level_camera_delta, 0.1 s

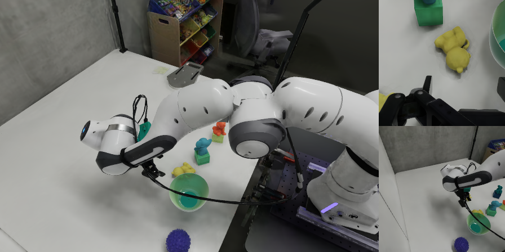R -107 804 499, 63 77 11, 17 0 -98, 84. Camera 892, 0 75 66, 100 0 0

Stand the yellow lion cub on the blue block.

R515516505510511502476
